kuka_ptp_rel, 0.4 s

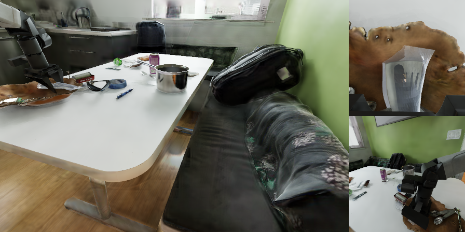R joints 43 140 120 -61 3 -68, 398 299 37, 15 7 -99, 92 35 16, 39. Camera 190 -508 299, 68 55 -48, 65 -76 4

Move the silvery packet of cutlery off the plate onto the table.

PTP_REL {A1 0.00, A2 0.00, A3 0.02, A4 -0.03, A5 0.05, A6 -0.01}
GRIP(29.3)
